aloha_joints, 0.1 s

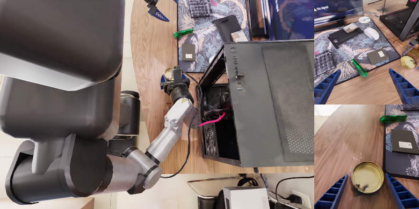R joints -32 -13 44 -80 109 -56 23, 256 171 12, -13 81 -57, 99 16 -1, 80. L joints 31 25 56 -123 -87 -78 -35, 246 416 182, 75 -32 -58, -40 -92 -1, 102. Camera 176 -172 812, 0 23 -97, 100 -2 0
[0.546, 0.432, 0.979, -2.148, -1.519, -1.354, -0.610, 1.00, -0.556, -0.221, 0.776, -1.404, 1.895, -0.974, 0.408, 0.78]

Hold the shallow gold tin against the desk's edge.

[0.546, 0.432, 0.979, -2.148, -1.519, -1.354, -0.610, 1.00, -0.558, -0.224, 0.779, -1.407, 1.897, -0.975, 0.413, 0.78]
